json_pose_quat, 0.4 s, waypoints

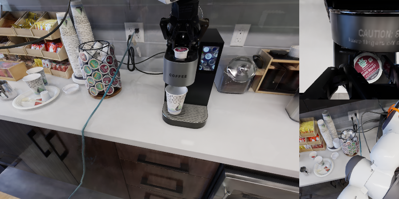R 571 -570 323, 37 2 -93, 3 -100 -1, 49. Camera 56 -606 483, 76 23 -60, 27 -96 -3
{"arm": {"position": [0.571, -0.570, 0.323], "rotation": [0.007, -0.982, -0.013, -0.191], "gripper": 0.049}}

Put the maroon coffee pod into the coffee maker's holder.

{"arm": {"position": [0.570, -0.568, 0.308], "rotation": [0.003, -0.980, -0.020, -0.199], "gripper": 0.039}}
